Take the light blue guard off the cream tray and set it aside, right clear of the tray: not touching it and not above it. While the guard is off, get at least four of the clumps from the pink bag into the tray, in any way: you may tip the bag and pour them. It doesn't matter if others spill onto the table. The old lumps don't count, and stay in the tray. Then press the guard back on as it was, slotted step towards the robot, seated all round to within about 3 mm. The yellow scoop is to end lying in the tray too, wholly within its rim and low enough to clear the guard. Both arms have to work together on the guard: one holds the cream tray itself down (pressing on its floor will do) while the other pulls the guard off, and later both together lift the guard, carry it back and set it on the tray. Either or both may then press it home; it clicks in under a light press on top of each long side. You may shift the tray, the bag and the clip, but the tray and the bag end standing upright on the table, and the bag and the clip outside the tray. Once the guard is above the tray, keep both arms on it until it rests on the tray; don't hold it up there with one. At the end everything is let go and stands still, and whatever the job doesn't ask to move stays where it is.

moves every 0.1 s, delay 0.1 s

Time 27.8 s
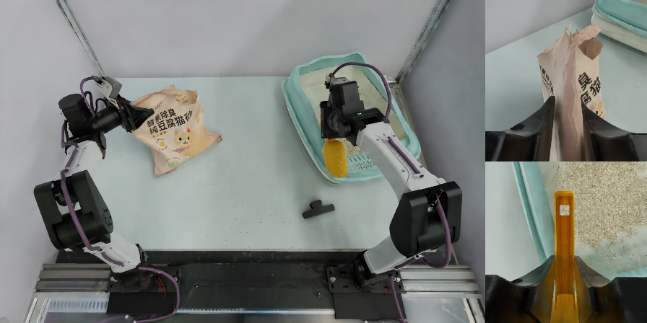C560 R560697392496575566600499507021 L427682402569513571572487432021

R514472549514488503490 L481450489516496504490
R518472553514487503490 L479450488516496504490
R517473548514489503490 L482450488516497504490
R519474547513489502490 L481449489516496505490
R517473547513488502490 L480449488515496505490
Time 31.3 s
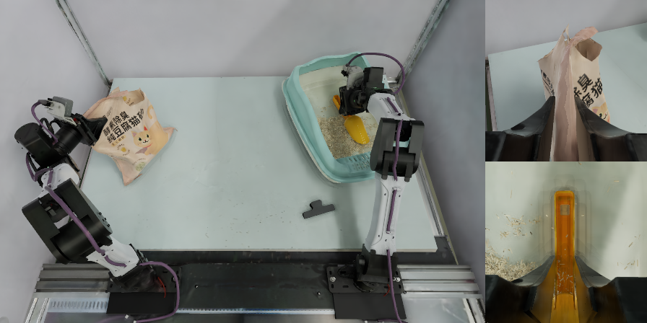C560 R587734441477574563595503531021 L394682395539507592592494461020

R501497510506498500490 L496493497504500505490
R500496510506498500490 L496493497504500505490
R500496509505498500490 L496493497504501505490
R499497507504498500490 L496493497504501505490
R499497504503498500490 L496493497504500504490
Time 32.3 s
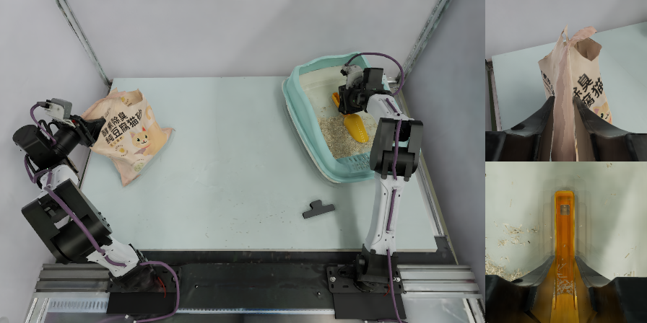C560 R587735444476571566594501534021 L392682394539506592592497461020

R500497500 L500494500
R500497500 L500494500
R500497500 L500494500
R500497500 L500494500
R501498500 L500494500
R500498500 L500494500
R500498500 L500495500
R500498500 L500495500
R501498500500500500528 L500495500502500501538
R500497500500500500528 L500495500502500501538
R500497500500500500526 L501496500501500501534
R500498500 L504510502495501495500
R500497500 L504522504491502491500
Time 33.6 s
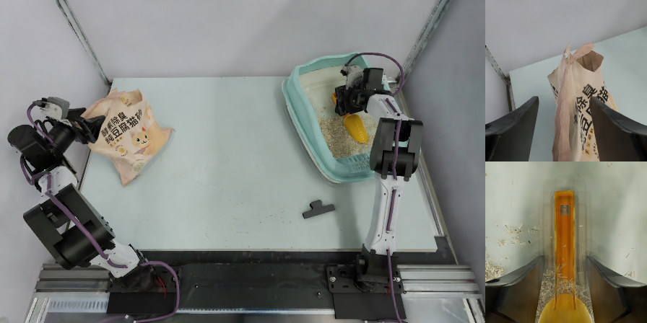C560 R587735444476571566594501534048 L391675393538501593592510463057

R500498500 L504524504490502490500
R500498500 L502523503491501491500
R500485500 L503504496492501492500
R500473500 L504483489495501495500
R500452497502500500500 L504457480498501497500
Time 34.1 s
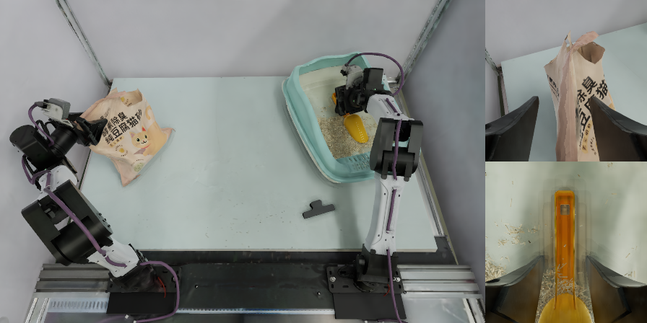C560 R587735443476572565594501534048 L391680394538505592593501462057

R502433494504500499500 L506436472
R503426488507500497500 L518439475499501501493
R503423485510499496500 L531455483496501501493
R505430484511499495500 L539478491492501499495
R506446480508500495500 L542502502489500499491
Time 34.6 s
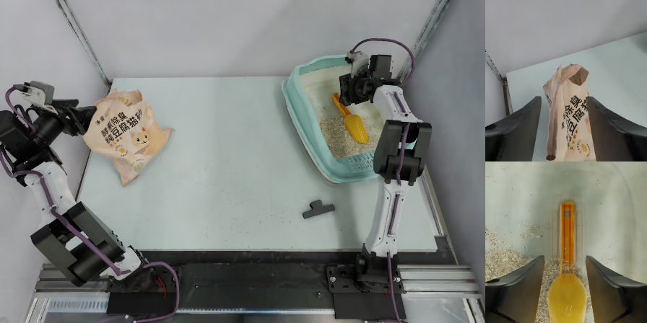C560 R586712440476567571594496535048 L398658388540505592592502460050

R508458480506500495500 L539513509488497500491
R509465480506501495500 L538516513490495502493
R510475485504501496500 L525510508493495503500
R510469486506501496500 L522506508495494505492
R511463487507501495500 L523505509496494506492
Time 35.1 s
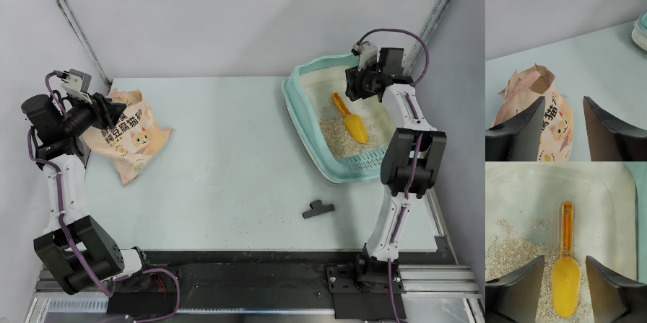C560 R587700435477563574593491536048 L413664392542517589591495459041

R511460483508501494500 L531505513496494506494
R510466486507501495500 L526500509498496506500
R516475489508502495500 L522500511498495506491
R523486492509502494500 L521500513498494505491
R528496493510503494500 L529503516496494505493
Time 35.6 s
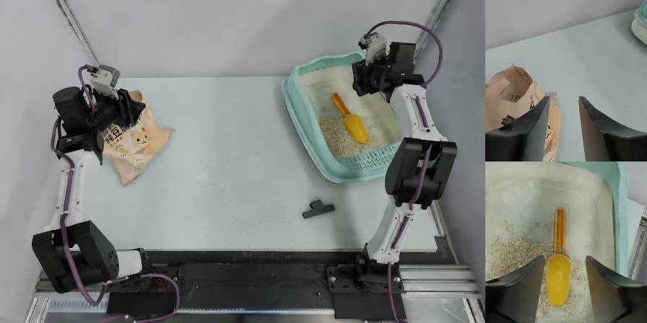C560 R589688430479557579592484535048 L425667396539526588592496461030

R524496497509502495500 L524504513497496504500
R522492502511501495507 L521507514496494503491
R519489506512500495507 L522508515495494503491
R520492505513500494505 L530507519495494503493
R517492503510500495500 L525504515496496502500
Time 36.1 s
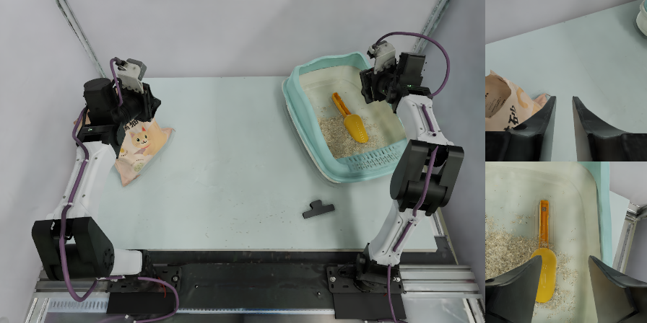C560 R597692428484553583592478532054 L437671401536534587593499462018

R519493503511501495500 L523505515496494501492
R519491504512500495500 L523505515496493501492
R520493504512500495500 L528503518496494502494
R518492504511500496500 L526503514497496501500
R516491504510501496507 L519503512497495501492
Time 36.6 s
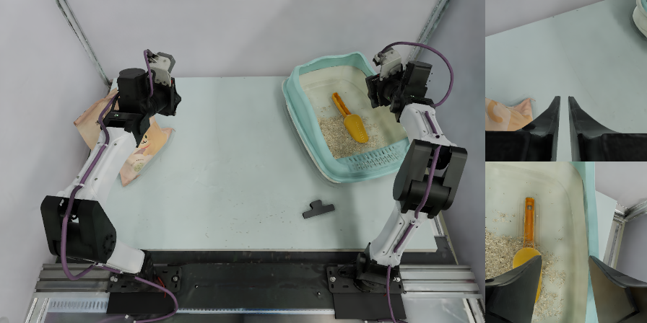C560 R604695428487547587591472529054 L453675407535543583593499462008

R513491504509500496507 L513502510498494501492
R512493503508500497505 L513499511499495501500
R512493502508500497500 L515499510499496500500
R511494501507501497500 L512499508499497500500
R509495501506501497500 L508498507499497500500
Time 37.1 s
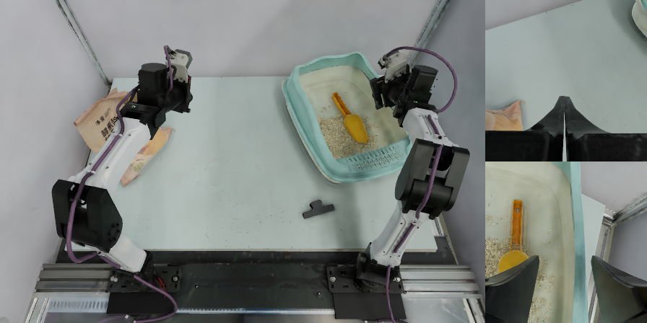C560 R608695429488542590591468528060 L458678409531547583594499465000

R508494502505500498500 L507497506500497500500
R508494502505500498500 L507496506
R509495501505501498500 L508497506
R509497501504501498500 L508497506501498499500
R506498500503501498500 L506496506
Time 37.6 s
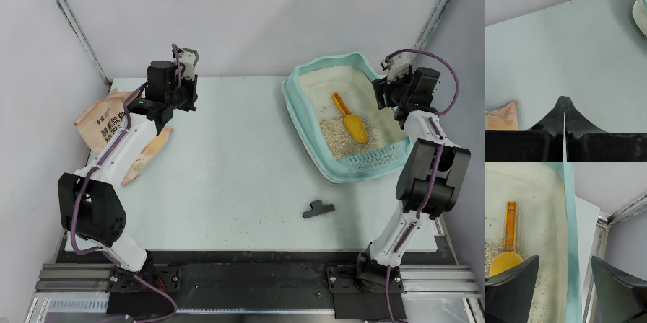C560 R609695429488539591590466527060 L461679411530549582594500466000

R505497500503501499500 L503495505
R504498500 L501494504
R504499500 L500493503
R504498500 L500493503
R504497500 L500493503
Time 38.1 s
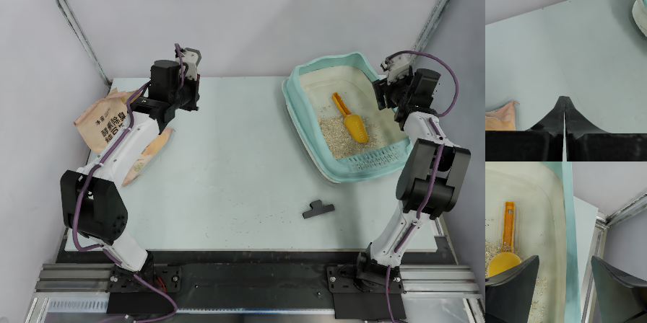C560 R610695429489538592590465526060 L462679411529550581594499466000

R503497500 L501493503
R501498500 L501494503
L501495502
L501496502
L501496502
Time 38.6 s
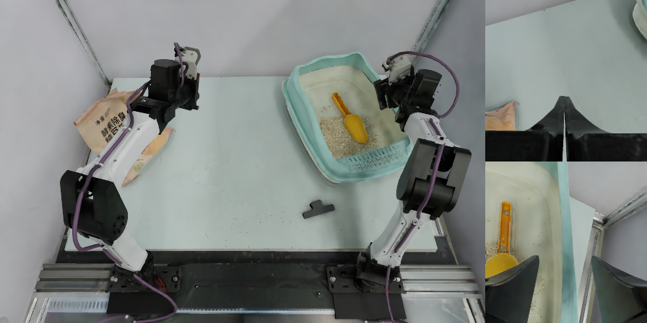C560 R611695429489537592590464525060 L462679412529549582595499468000

L501497502
L501498501
hold
hold
hold
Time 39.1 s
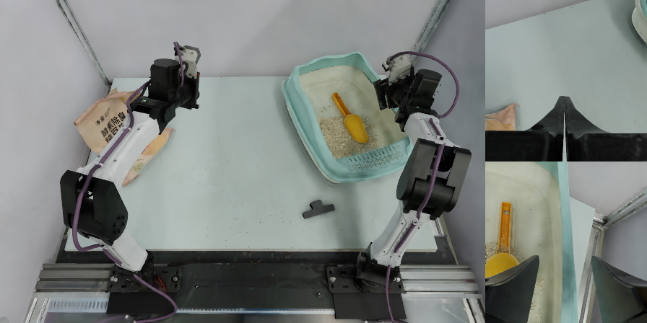C560 R611695429489537592590464525060 L463678412529548583595499468000

hold
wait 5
R502507502
R504512504
R506520507
R507527509
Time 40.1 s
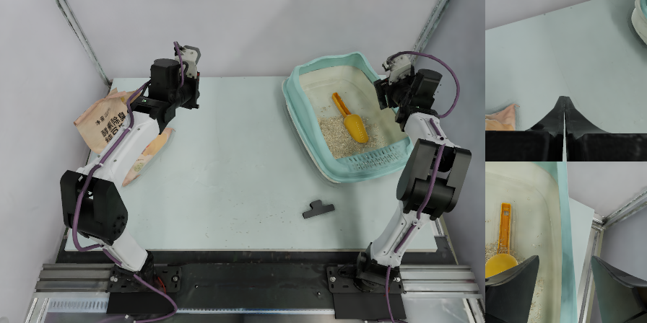C560 R611694430489536593590463525060 L463678412529548583595499468000

R508533510
R508534508
R507534507
R507529506
R506527507
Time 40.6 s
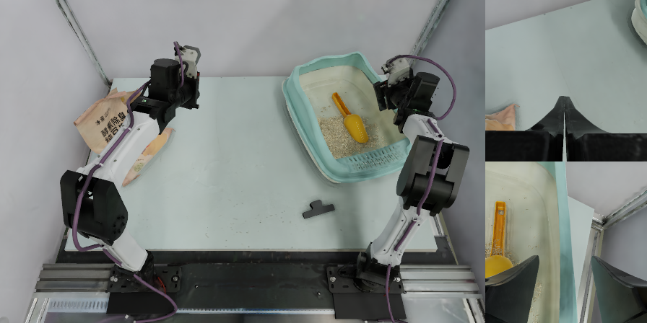C560 R612698432490535593590463524060 L463678412529548583595499468000

R506528507
R506530506
R506530506
R506528505
R505525504
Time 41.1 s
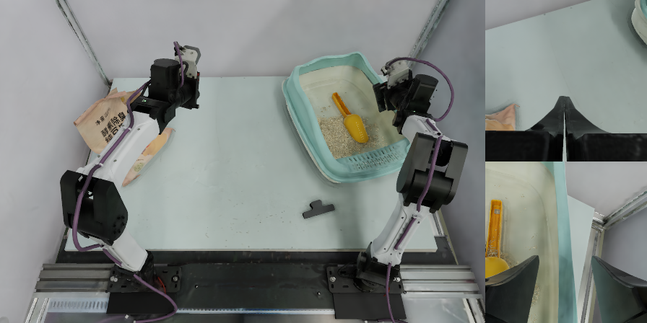C560 R613701433490535593590463523060 L463678412529548583595499468000

R504522503
R503521503
R503521502
R503520502
R502513501
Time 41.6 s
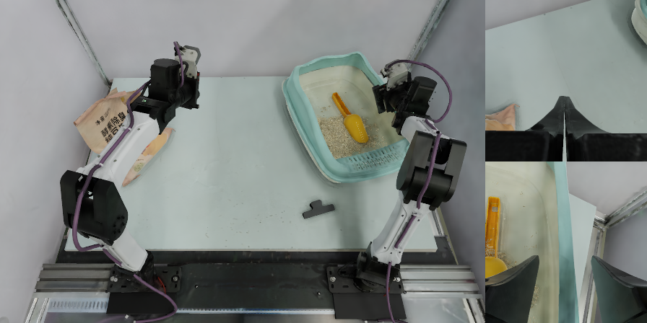C560 R614705434490536593590464524060 L463678412529548583595499468000

R501503500
R499497500
R499497500
R499497500
R499497500
R499497500
R499497500
R500497500
R500497500
R499497500
R500497500501500499460
R500498500501500499460
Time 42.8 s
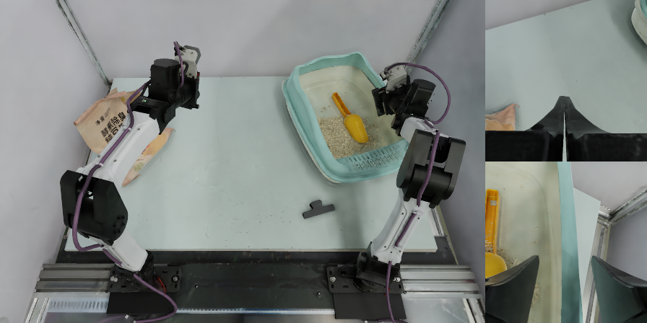C560 R615708434489537592590464525056 L463678412529548583595499468000

R500498500501500499460
R499498500501500500477
R498499499500500500481
R497501498499500501492
R497501498499500501492
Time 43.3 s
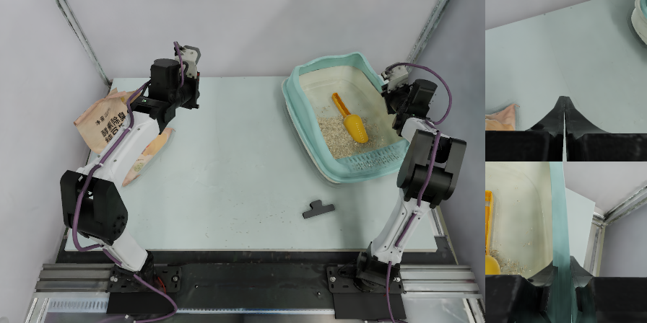C560 R616707434491535593590462523009 L463678412529548583595499468000

R497502498499500501492
R491502498
R485502497
R470502496499502502492
R457503496499503502492
R456503498499503503492
R450503499499503504492
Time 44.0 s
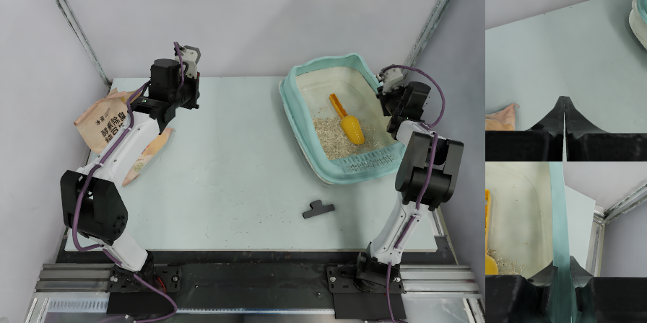C560 R611707432495535593589460520009 L463678412529548583595499468000

R450503499499504505492
R453503497499506505492
R451503496499507506492
R448503496499507506492
R450503496499507506492
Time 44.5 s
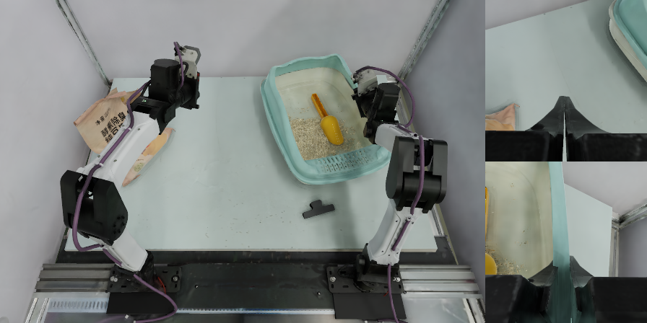C560 R593707431499535594589458517009 L463678412529548583595499468000

R450503496499507506492
R450503496499507506492
R453503495499507506492
R452503494499508506492
R451503494499508506492
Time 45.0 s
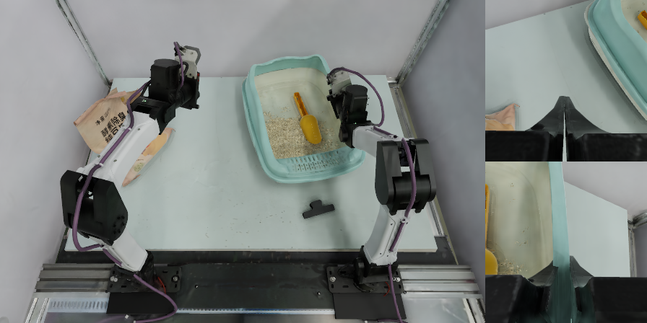C560 R575707429504535593590458512009 L463678412529548583595499468000

R453503494499508506492
R451502495499508506492
R450503496499507506492
R451502498499507506492
R449502500500507506492
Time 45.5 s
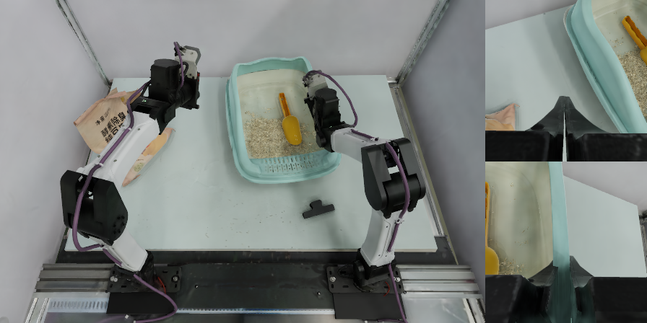C560 R558707425510536593591459506009 L463678412529548583595499468000

R448502502501507505492
R450502502501508505492
R449502502501508505492
R448502501501508506492
R450502501501508506492
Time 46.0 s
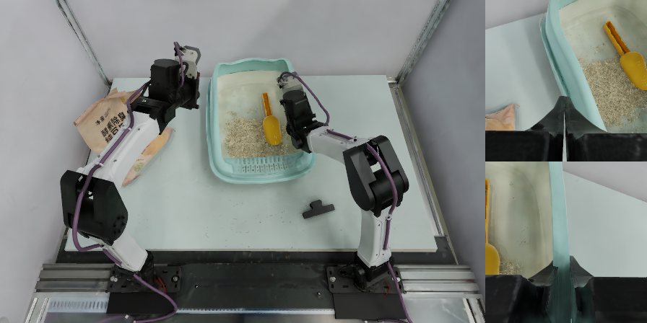C560 R541707424516537592591458501009 L463678412529548583595499468000

R452502501501507506492
R456502501502507505492
R462502501502506505492
R469502502502505505492
R473502502502505505492
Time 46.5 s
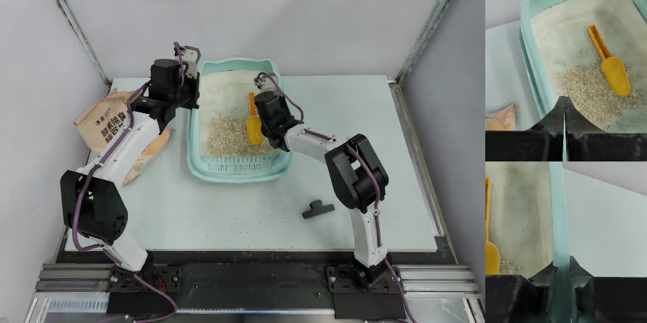C560 R529707423520537591591458497008 L463678412529548583595499468000

R475502503502504505492
R475502504502504505492
R476502504502503505492
R477501504502502506492
R478501503502502506492
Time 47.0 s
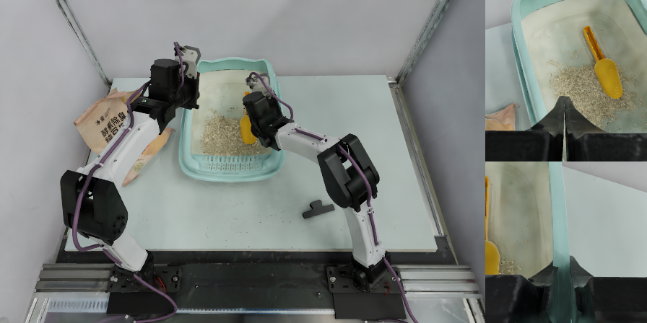C560 R524707422523537590591458494008 L463678412529548583595499468000

R477501503503502506492
R477501503503502505492
R479501504503501505492
R481501504503501505492
R484501505503500506492
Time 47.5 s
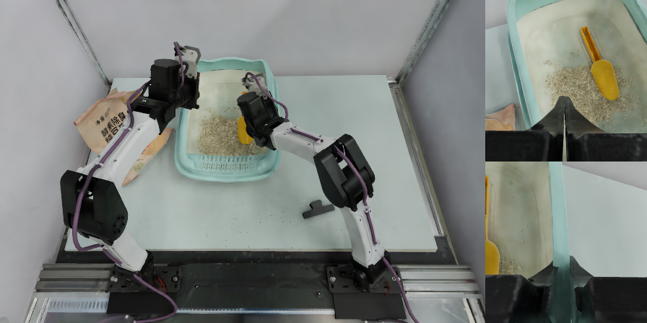C560 R521707422525537590590458492008 L463678412529548583595499468000

R484502505503500506492
R484502505503500506492
R484502505503500505492
R485501505503500505492
R489501503502500505492
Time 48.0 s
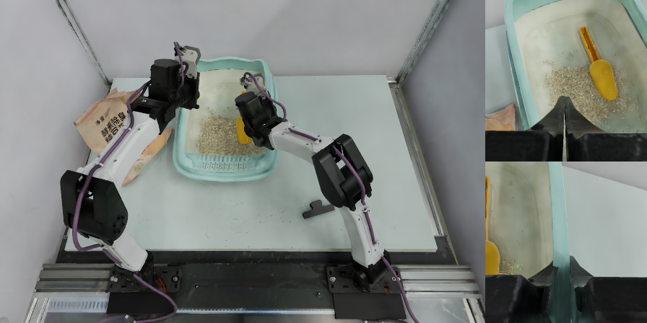C560 R519707422525536590591459492008 L463678412529548583595499468000

R493501502502500505492
R496501502501500504492
R497501502501500504492
R497501502501500503492
R497501501
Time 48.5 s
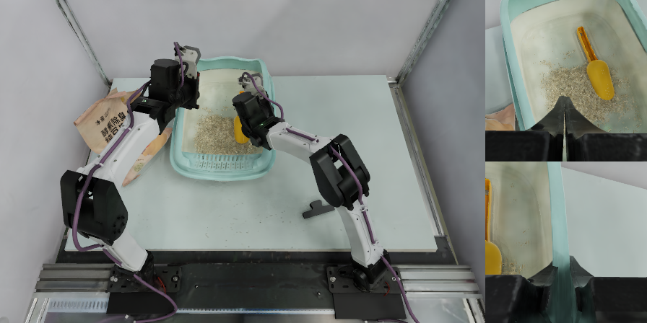C560 R518707422525536590591461491009 L463678412529548583595499468000

R498501501
R498501501
R498501501
hold
hold
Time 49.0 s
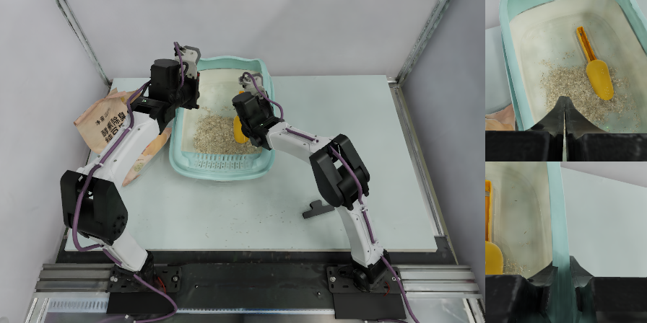C560 R517707423524536590593464490009 L463678412529548583595499468000

hold
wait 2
L502511508497499501500
L505522516495499502500
L507533525492499503500
L509540532490499503500
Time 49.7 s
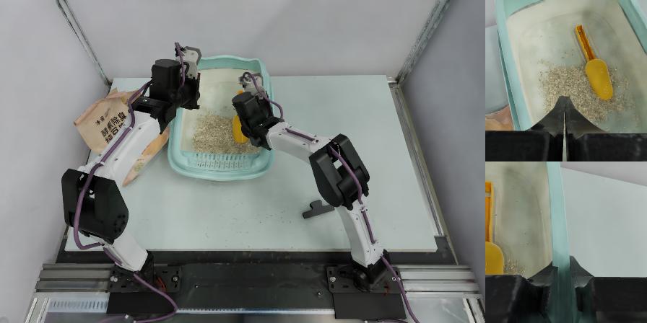C560 R517707423524536590593464490009 L463681413529550582595499468000

L510540533490499503500
L507525524494499502500
L507522524495499502500
R502500500 L507522525495499502500
R502500499 L509527532494499503500
